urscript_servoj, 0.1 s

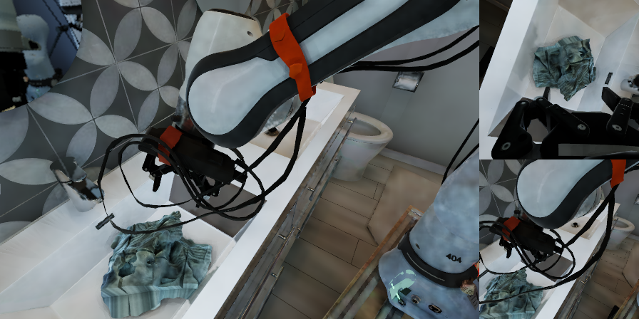R joints -6 -11 47 -138 34 145 66, 399 378 256, 11 35 -93, 75 59 31, 88. Camera 63 500 647, 57 -50 -65, -65 -76 0
servoj([-0.1122, -0.1982, 0.8164, -2.4091, 0.5958, 2.5280, 1.1509])
rq_move(1)

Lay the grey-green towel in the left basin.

halt
